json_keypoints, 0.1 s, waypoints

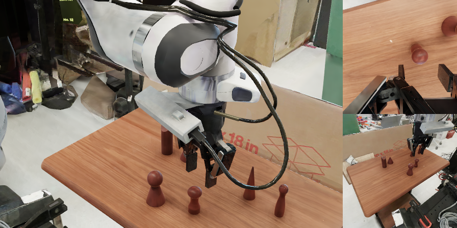R 542 -40 89, -2 -1 -100, 18 98 -1, 52. Camera 74 -412 580, 62 59 -52, 69 -72 0
{"arm": {"points": [543.8, -38.3, 209.0, 535.4, -75.1, 89.6, 548.2, -4.2, 88.6]}}

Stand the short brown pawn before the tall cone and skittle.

{"arm": {"points": [532.5, -34.9, 202.3, 523.8, -69.3, 82.2, 542.0, 0.0, 82.4]}}
